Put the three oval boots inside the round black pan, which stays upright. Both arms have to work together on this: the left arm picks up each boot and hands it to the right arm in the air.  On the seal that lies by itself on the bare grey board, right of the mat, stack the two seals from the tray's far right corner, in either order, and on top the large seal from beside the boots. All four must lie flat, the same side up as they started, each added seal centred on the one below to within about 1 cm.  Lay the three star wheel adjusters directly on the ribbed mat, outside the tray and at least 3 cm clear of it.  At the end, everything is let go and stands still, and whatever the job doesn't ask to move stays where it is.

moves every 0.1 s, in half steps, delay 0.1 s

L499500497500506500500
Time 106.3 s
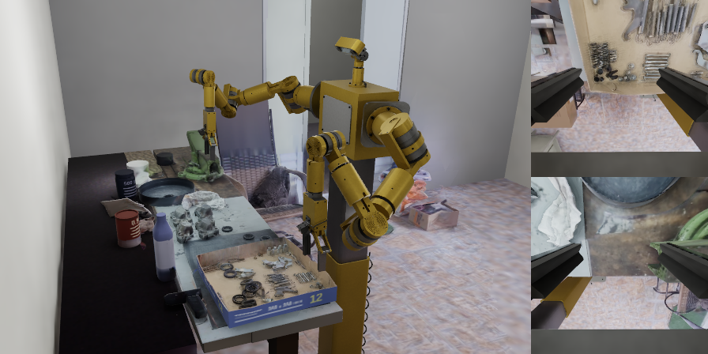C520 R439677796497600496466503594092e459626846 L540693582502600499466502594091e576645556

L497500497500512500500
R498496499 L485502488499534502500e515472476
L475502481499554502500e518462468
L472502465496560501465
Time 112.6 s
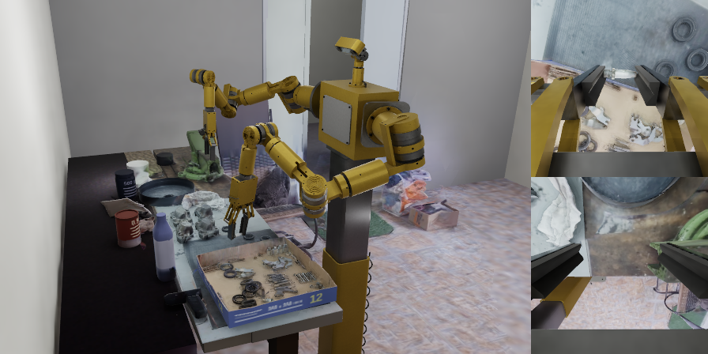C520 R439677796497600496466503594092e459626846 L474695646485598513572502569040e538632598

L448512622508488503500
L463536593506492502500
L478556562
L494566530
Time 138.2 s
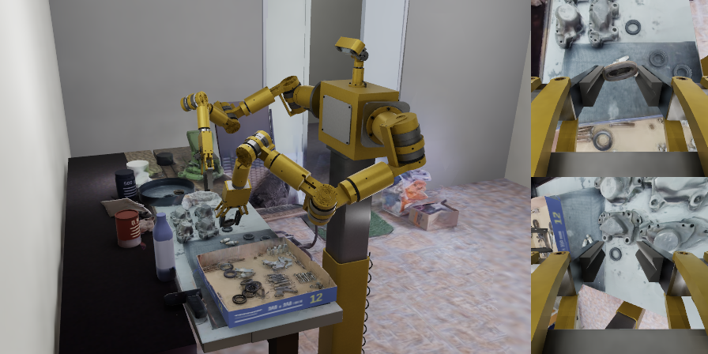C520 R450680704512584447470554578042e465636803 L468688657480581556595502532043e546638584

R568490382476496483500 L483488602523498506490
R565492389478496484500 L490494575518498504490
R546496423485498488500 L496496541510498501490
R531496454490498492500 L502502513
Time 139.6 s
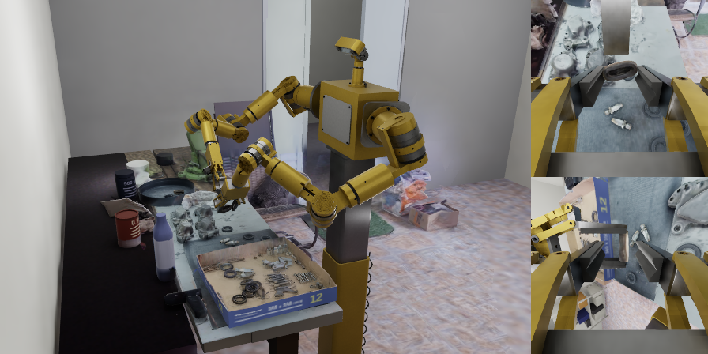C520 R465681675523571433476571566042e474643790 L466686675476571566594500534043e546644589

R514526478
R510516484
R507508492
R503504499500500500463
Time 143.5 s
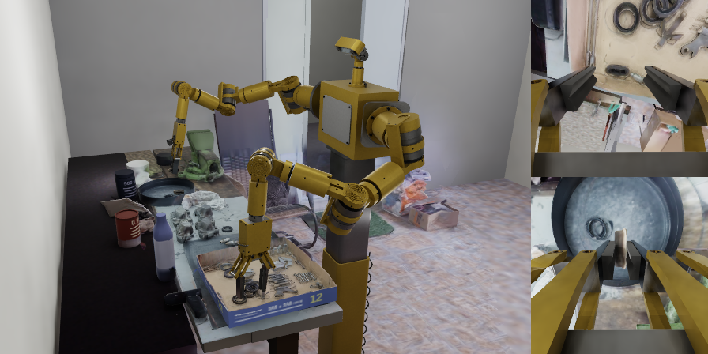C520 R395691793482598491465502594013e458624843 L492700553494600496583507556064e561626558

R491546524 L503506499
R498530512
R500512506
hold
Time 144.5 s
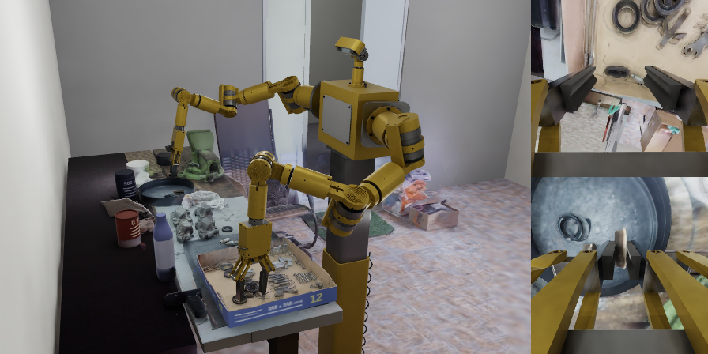C520 R393699797481598493465500594013e460627846 L492702552494600496582507556064e562628558

R502552501 L499548496500496500500
R506556502 L503548497
R506552502 L503542499
R504538501 L502528501
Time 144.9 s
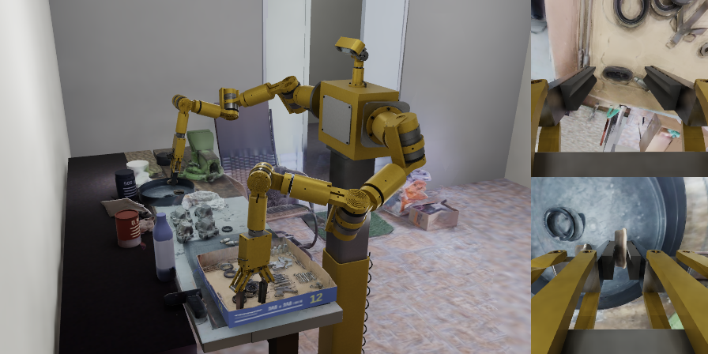C520 R393709797480598493465500594013e461631847 L492711551494600496581508558064e563631558

R504524501 L502516501
R502512501 L500506500501500498470
R502504501 L500502500500500500470
R500500500500500500532 L499500502500500500480
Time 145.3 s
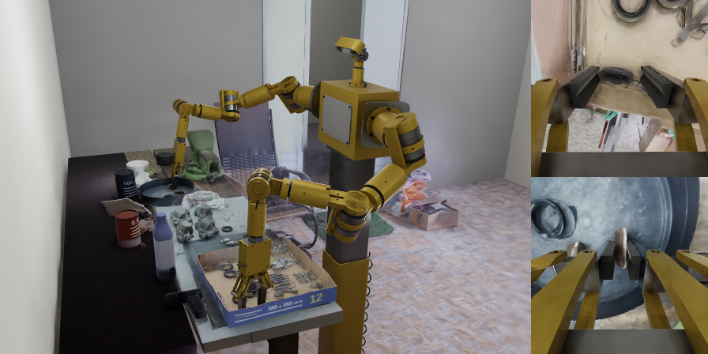C520 R393712798481598493466500594013e462633847 L492713551494600495581507558043e563632559

R500500500500500500532 L501500498500500500492
R500502500500500500525 L498500499500498500492
R500500500500500500506 L500500500500500500492
hold
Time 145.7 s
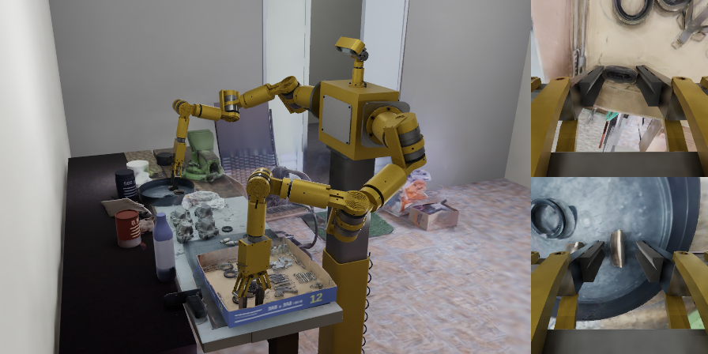C520 R393712798481598493466500594042e462633847 L492713551494600496581507558043e563632559

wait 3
R504486501 L502492501
R506472502 L502484501
R509436505 L499462502
R514404507 L501442503
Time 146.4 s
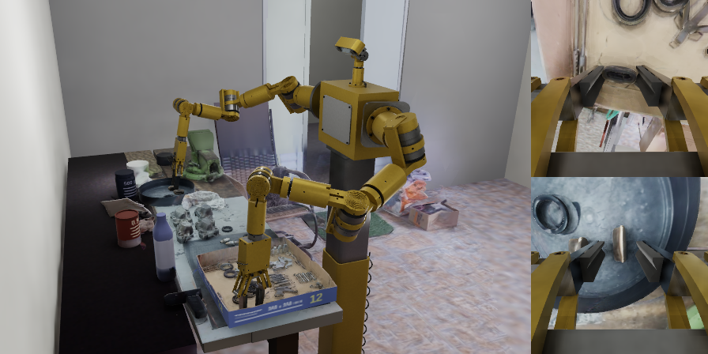C520 R396707798482598494465500594042e461630848 L492710551495600495581507558043e562631559

R517398500 L494448521
R520404490 L488460538
R532434452 L479472577
R542464417496500501500 L471480611504502501490
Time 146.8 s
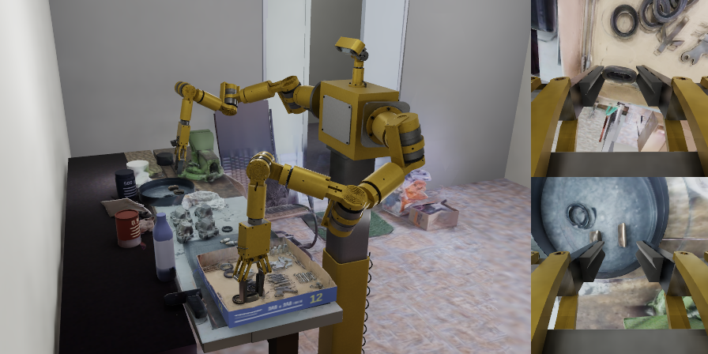C520 R401688796481598494467499594042e459625846 L491701560494600495580507559043e559628560

R557480389489496494500 L468484631513506507490
R563488376484496490500 L468482637518508509490
R568488369479496488500 L469482640522512510490
R570490370478496486500 L469482640526514511490
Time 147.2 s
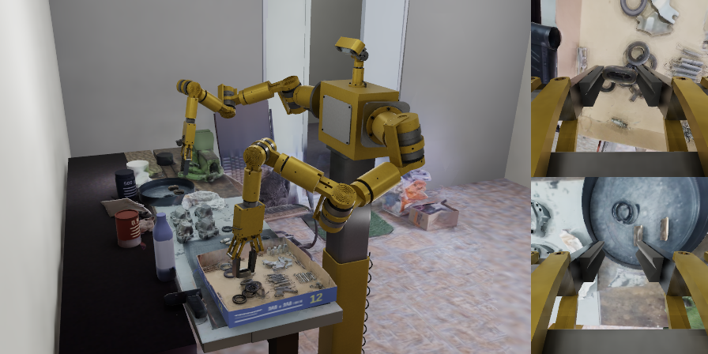C520 R414685771487598483466512593042e458626835 L484697588489599508583505555043e554630566

R568492374479496486500 L470484638526512511490
R568490374479496486500 L470484638526510511490
R571490372479494486500 L472484639528512510490
R571490372478494486500 L474484639528512510490
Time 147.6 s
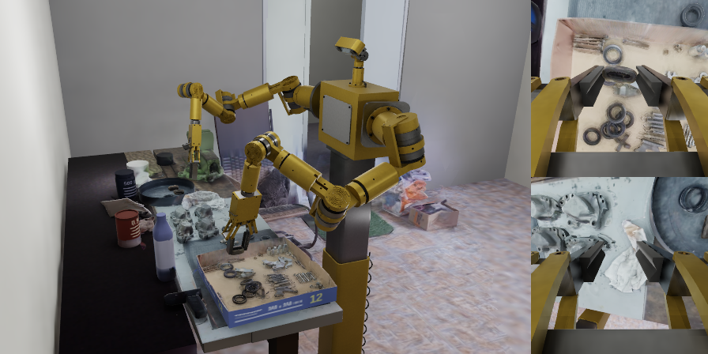C520 R428682744498595468466530589042e459630823 L477693618482594529587502549043e551634572

R573490373478496486500 L474482637526512511490
R572492375480496484500 L474484639526512511490
R573492373480496484500 L474484639528512510490
R575490374478496486500 L474484639528512510490
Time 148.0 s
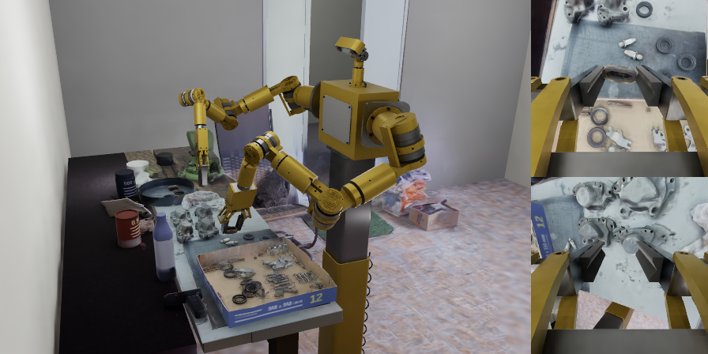C520 R442680717508588453468547582042e463635810 L471689648477584549591500541043e548639580

R575490374478496486500 L477486630526510509490
R574492376480496484500 L480486622524510509490
R572490381480496484500 L486492586517508506490
R567490388479496486500 L495496551509506503490
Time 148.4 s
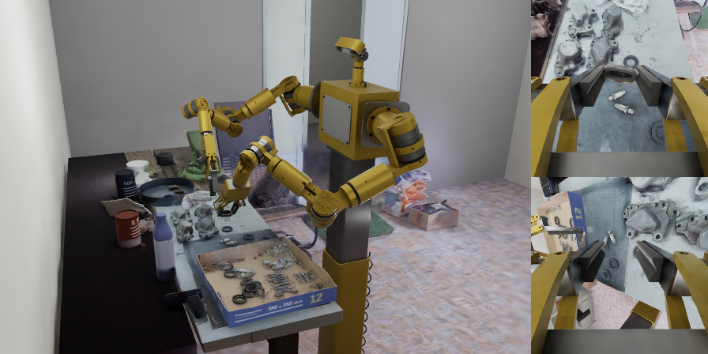C520 R457678691518577439473563573042e468639799 L466686672476573564594500534042e546643588

R549494422484496490500 L498498523
R533498455492498493500 L501500504
R516498478
R504500495
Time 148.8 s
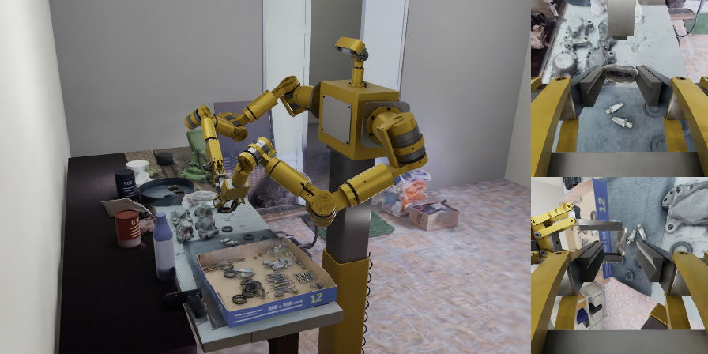C520 R464677679523571434475570567042e472642792 L465686674476571566594500534042e546644590

hold
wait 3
R502506494
R503512491
R507526479
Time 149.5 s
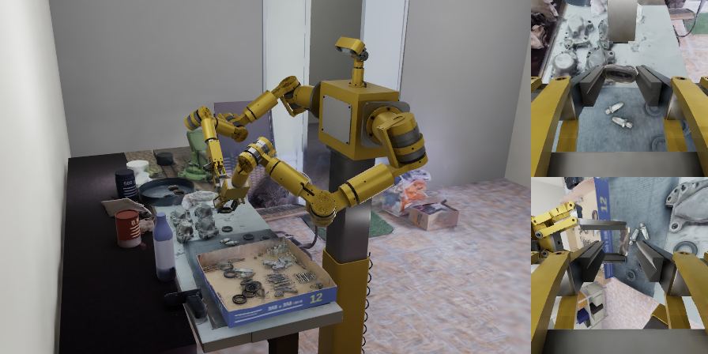C520 R464678678523571434476570567042e474642791 L465686674476571566594500534042e546644590

R511540470
R515538471
R513532475
R508518484
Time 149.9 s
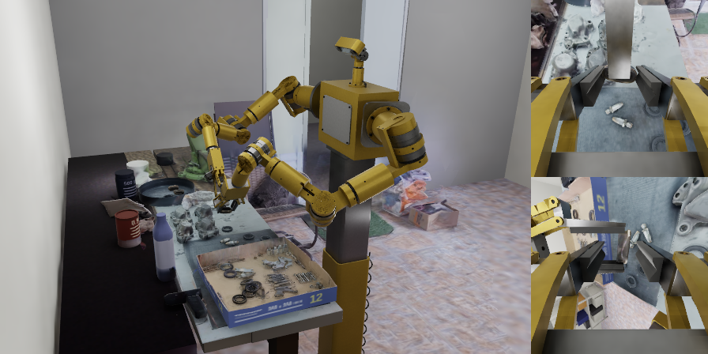C520 R466685672523571433475570567042e476644789 L465686674476571566594500534042e546644590

R506508494
R503504499500500500463
R500502500500500500463
R500502500500500500475
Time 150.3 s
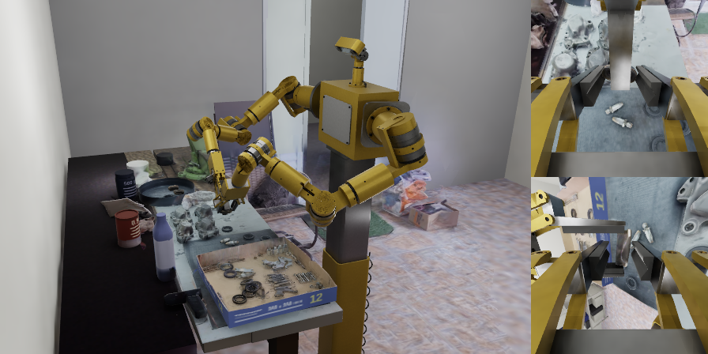C520 R466687671523571434476570567016e477644788 L465686674476571566594500534042e546644590

R501500498500498500491
R501500498500498500491
R500500500500500500491
hold
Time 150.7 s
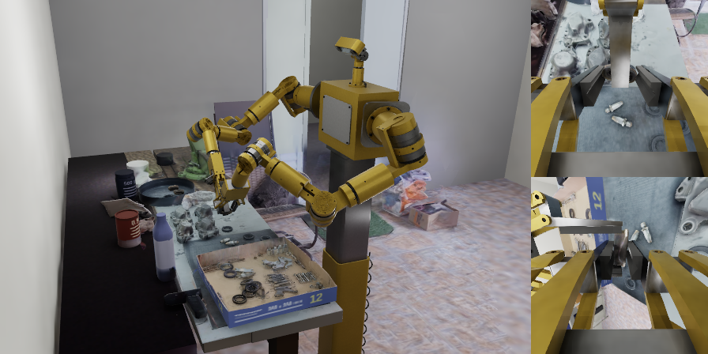C520 R466687671524571434476570567016e477644787 L466686674477572566594500534042e546644590

hold
hold
L500500500500500500519
L500500500500500500519
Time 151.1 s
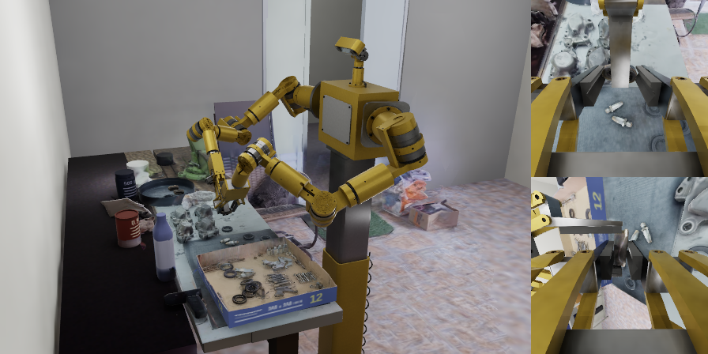C520 R466687671524571434475570567014e477644787 L466686674477572566594500534045e546644590

R500500500500500500493 L499500502500500500514
R500498500500500500493
R500500500500500500492
R500500500500500500492
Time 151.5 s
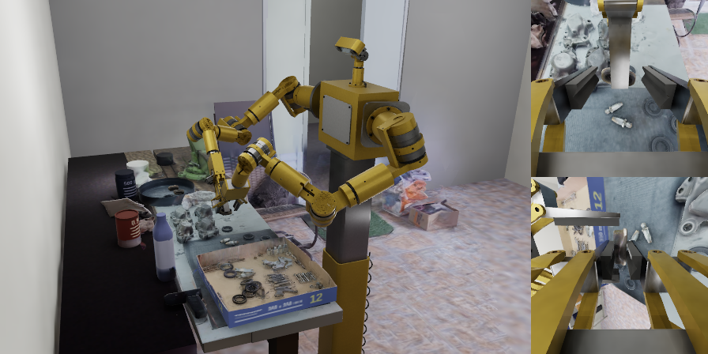C520 R466687671524571434475570567014e477644788 L466686674477571566594500534059e547644589

R500500500500500500492
R494500506 L503502491
R489500513 L506502483
R462500542 L515504446
R439502570503502503490 L525508411
R414504592510504508490 L532512382491498495500
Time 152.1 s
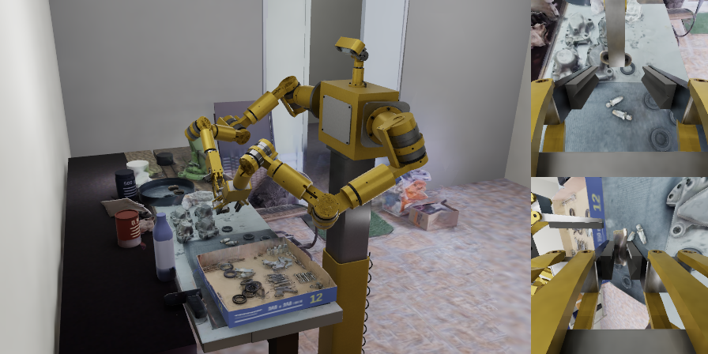C520 R460687678523572434475570567015e474643792 L469686665476571567594501533059e549644584

R403502606514504514490 L536514364482498491500
R398500608517506517490 L535510360476498491500
R400500609519506517490 L535510360472498488500
R400498607519504517490 L534508362472498488500
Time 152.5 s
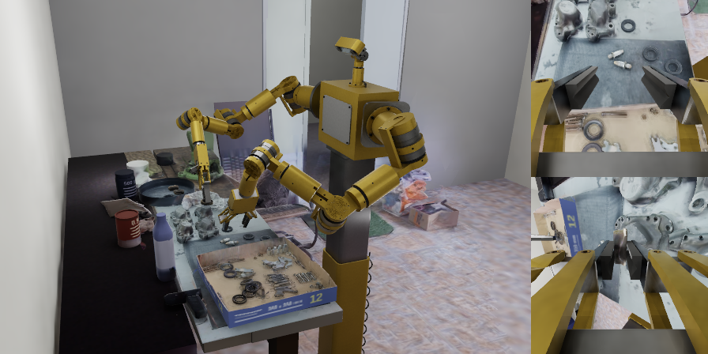C520 R441688701514581444470558576015e466638803 L478690636483583554594498533059e553640573

R400498607519504517490 L534508362472498488500
R402496607519506517490 L536510362472498488500
R402496607519506517490 L536508362472498488500
R402498609519504517490 L538508363471498487500
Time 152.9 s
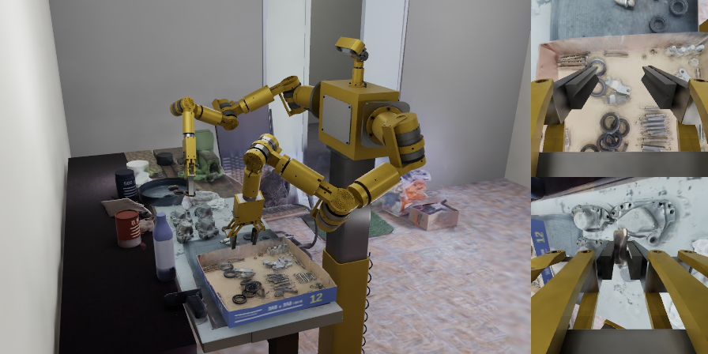C520 R421688724502590456466542584015e461630811 L486692607491593535594496534059e554632567

R404496608519504517490 L536508364472498488500
R404496608519506517490 L538508365473498486500
R405496606517506517490 L539508365473498486500
R407496607517504517490 L536508369474500489500
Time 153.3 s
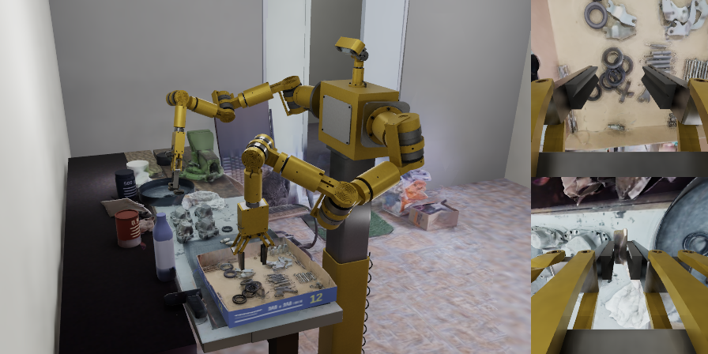C520 R401689747489595470464524590015e458623817 L495695578501599514593494535059e556626563

R406496609520504516490 L538508369478498490500
R409502606520506516490 L531510396487498493500
R411506600517506517490 L524510421494498498500
R432530578514504514490 L515516457
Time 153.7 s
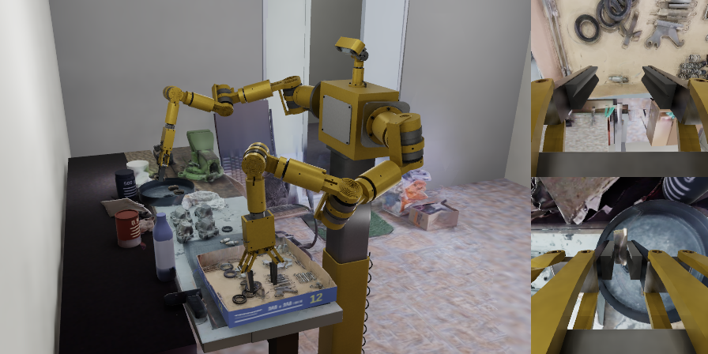C520 R381689769476596484464506593015e456619822 L502697555506600503593493536059e558624560

R453548555511502510490 L508522484
R479542529507500505490 L504516495
R498532512 L503510499
R499516502 L502504501
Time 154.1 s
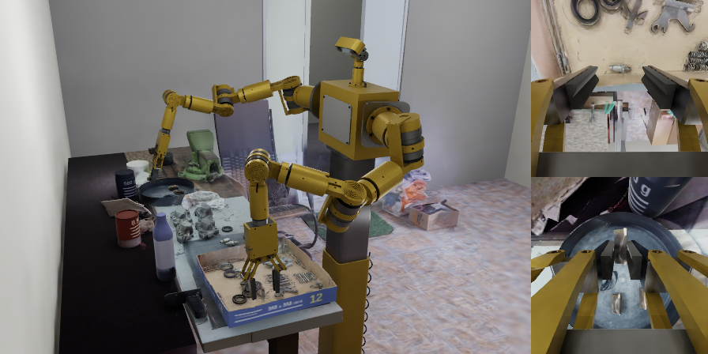C520 R374696777471595490466500594015e456620824 L502700553506600503593493536059e560624558

R499504502
hold
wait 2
R500508500500500500506 L501508498
R501516498 L503516499498502499500
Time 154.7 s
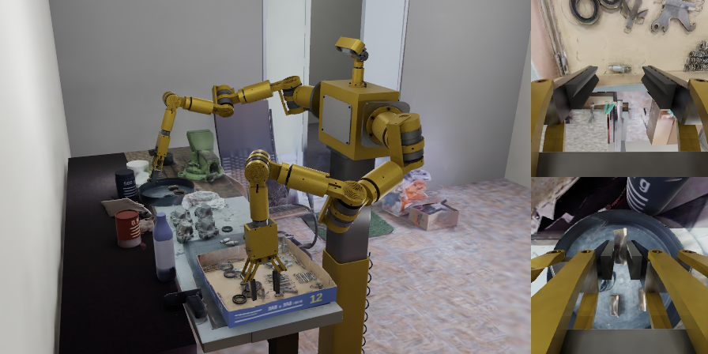C520 R374698777471595490466499594015e457621824 L502701553506600503593493536059e560625558

R503536499 L504536501498504499500
R503554499 L506552502500506500500
R504556499 L508554501
R505552498 L508550501
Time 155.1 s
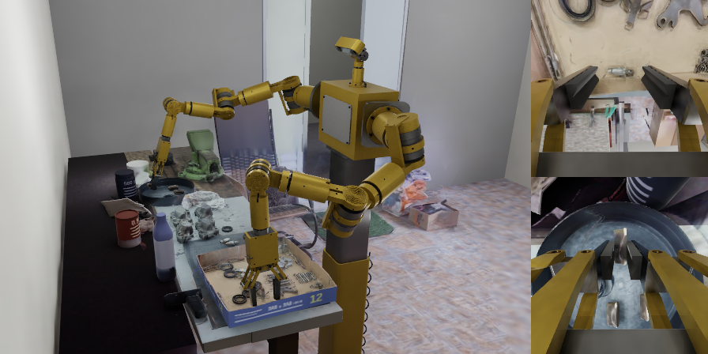C520 R374707778470595491466499594015e457625824 L503709553506600502594494534059e562629558

R503536499 L506534500
R504524499 L506520502
R503510499 L502508501
R500504500
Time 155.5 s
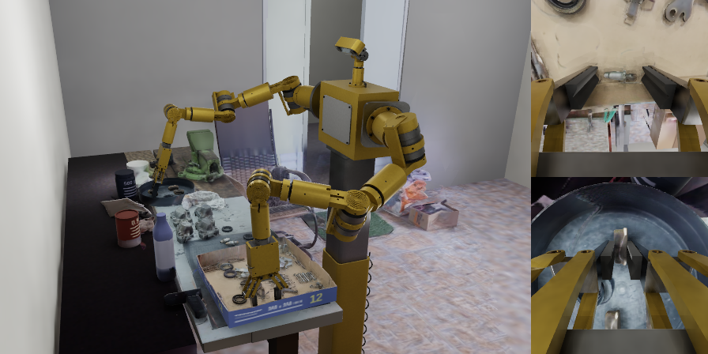C520 R374712777471595490466499594015e458627823 L504714553506600502594493534059e563631558

R500502500500500500529 L500500500500500500495
R501502498500500500529 L500502500500500500495
R500502500500500500520 L500500500500500500492
L500500500500500500492
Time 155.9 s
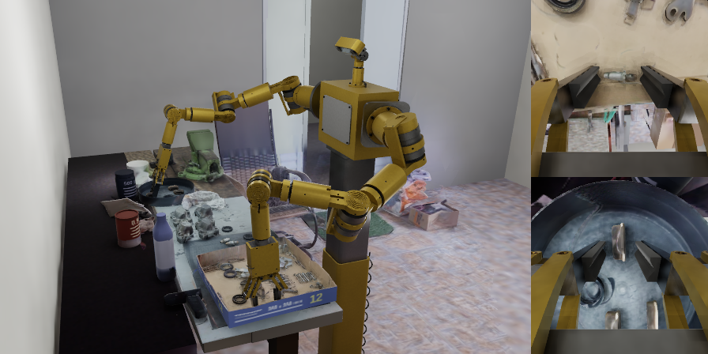C520 R374712777471595490466499594042e458627823 L504714553506600502594493534053e563631558

L500500500500500500492
L500500500500500500492
L500500500500500500492
L500500500500500500492
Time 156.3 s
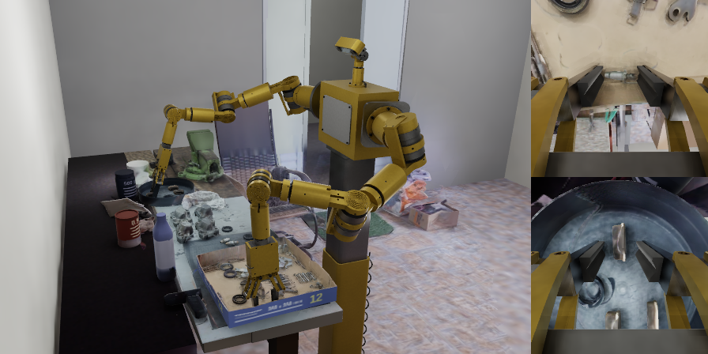C520 R374712777471595490466499594042e458627823 L503714553505600502594495534043e563631558

L500502500500500500492
L502502501501500498492
L502502501501500498492
L502502501500498500495
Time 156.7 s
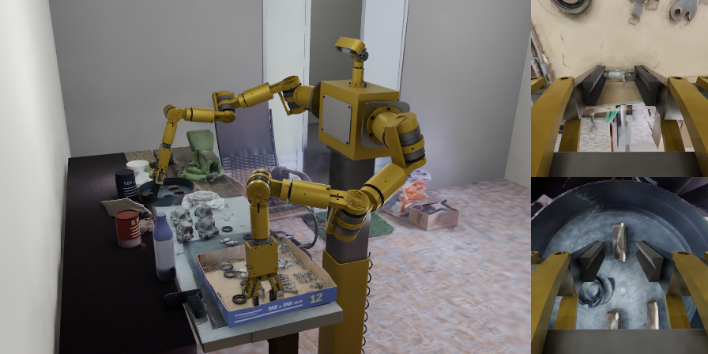C520 R374712777471595490466499594042e458627823 L502714553505600502594494533039e563631559

L502502501500498500495
L503502499500500500506
hold
hold
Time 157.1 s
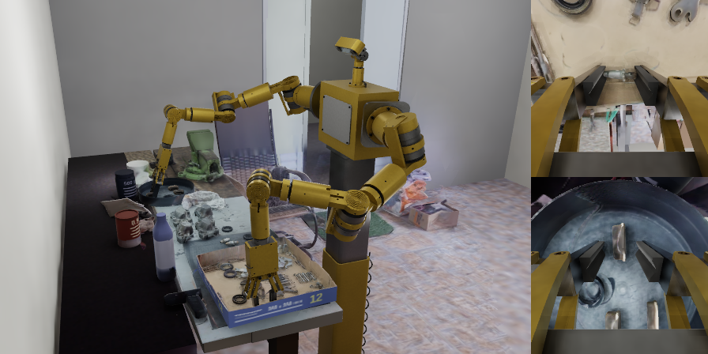C520 R374712777471595490466499594042e458627823 L502714553505600502594495534039e563631558

L502488501
L500474500
L494440500
L491410501
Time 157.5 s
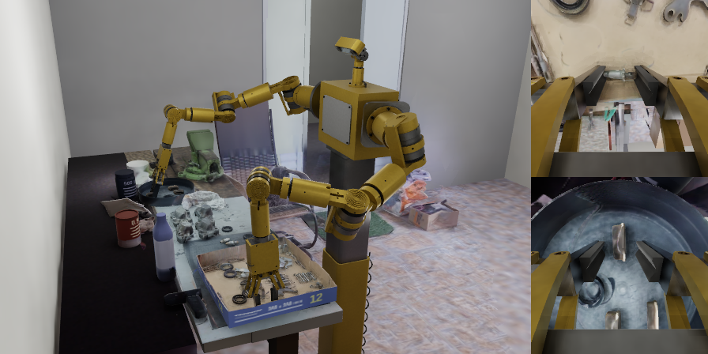C520 R374712777471595490466499594042e458627823 L504708553507600502594493534039e561629559

L476422525
L465444551
L452470587501500503500
L440490615503498503500
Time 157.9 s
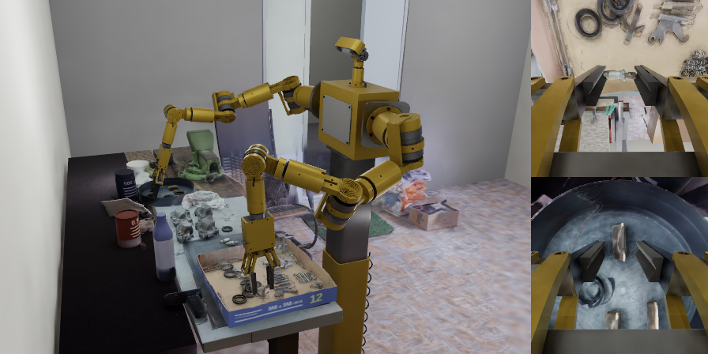C520 R374712777471595490466499594042e458627823 L498696562506600502593494536039e555624563

L439498629506490506500
L438498633509484510500
L441500630511482510500
L440500632511480510500
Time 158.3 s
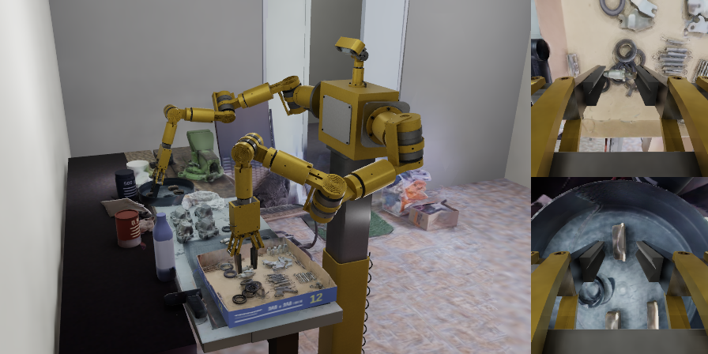C520 R374712777471595490466499594042e458627823 L485695589499600508588497548039e547625573

L442500632511478510500
L442500632511480510500
L443500630511480512500
L444500633511478512500
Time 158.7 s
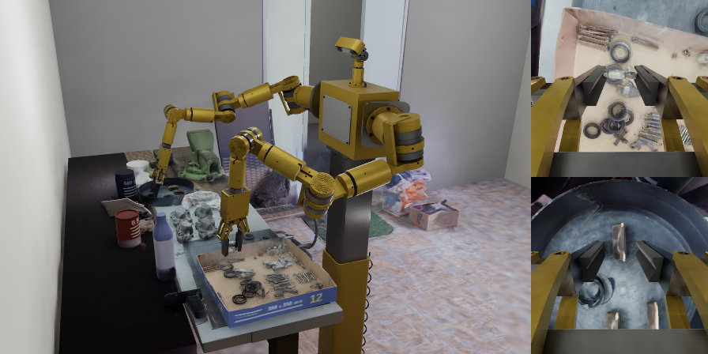C520 R374712777471595490466499594042e458627823 L471695617488598515578500563039e542627584

L445504631511480510500
L445506631511482510500
L457528608508488507500
L470550583505496504500
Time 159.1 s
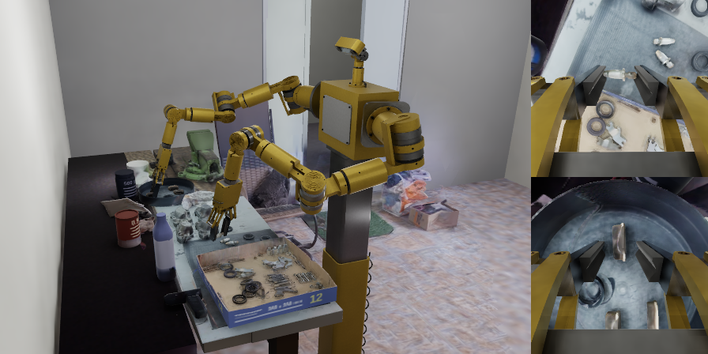C520 R374712777471595490466499594042e458627823 L459697643477595521568500573039e538631595

L486564546
L498572516
L502560505
L504546499
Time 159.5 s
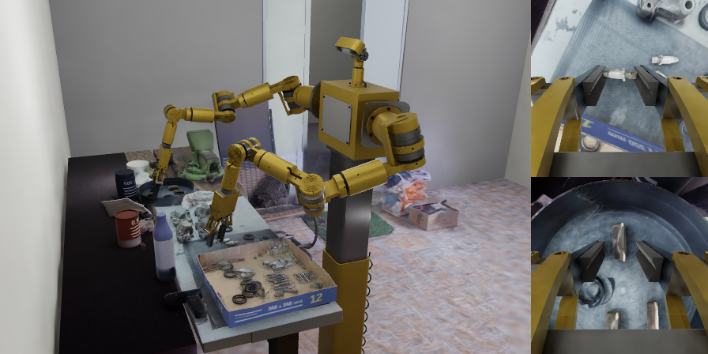C520 R374712777471595490466499594042e458627823 L457710648477595521568500574039e538636601

L504526501
L504510501
L500504500500500500518
L500502500500500500518
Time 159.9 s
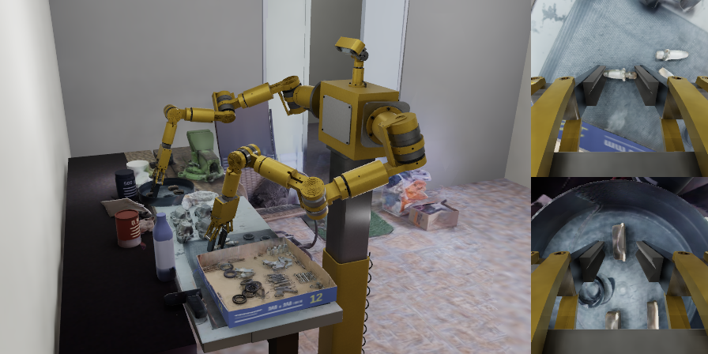C520 R374712777471595490466499594042e458627823 L457713648477595521568500574042e539638602

L502502501500500500514
hold
hold
hold
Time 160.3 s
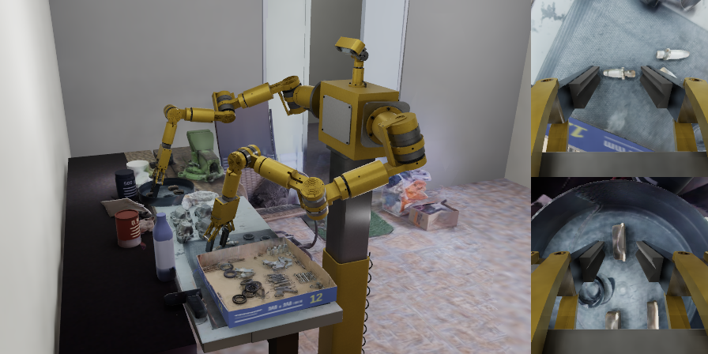C520 R374712777471595490466499594042e458627823 L457714648477595521568500574055e539638601

hold
R500494500 L501486496
R500488500 L506474496
R500462500 L513442488
R500440500 L517414481
R496418499 L516426474
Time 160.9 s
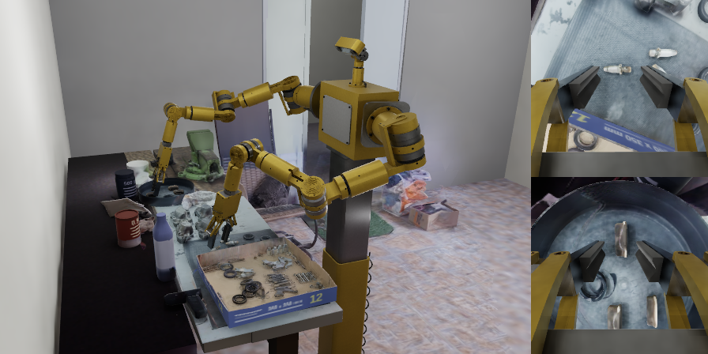C520 R375706777472595490465499594042e457624823 L460703646477595521568500574055e539636598

R496406499 L515448471
R500408500 L523474453499494502500
R506416502 L532492433501490503500
R516438508 L540500417504472508495
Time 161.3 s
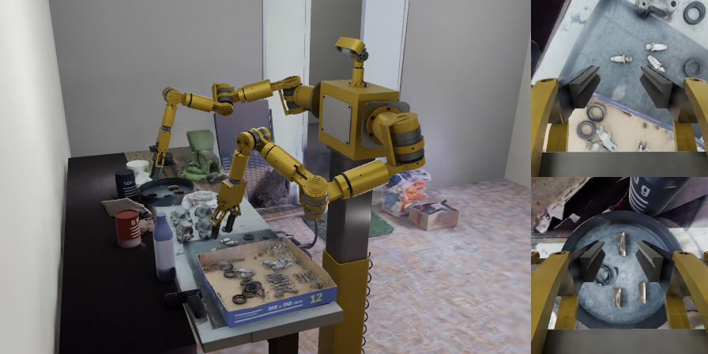C520 R376688777472595490465499594042e456618825 L465695638475595521565500576055e543636589

R526458511 L544500405504452512495
R529474515 L551504406505442515495
R529482515 L551502406506434519492
R519490513 L551506410505442517495
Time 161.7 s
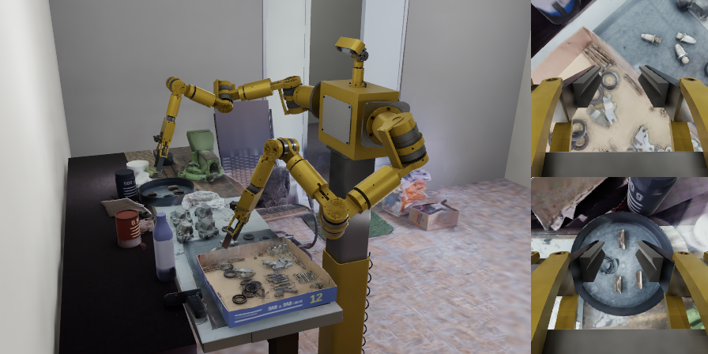C520 R382680778471595490466500594042e456616829 L474694618456589510525501597048e557647575

R509496510 L553506417506452513492
R503498503 L539512433504470508492
L526518452501488503492
L508518473500496500492
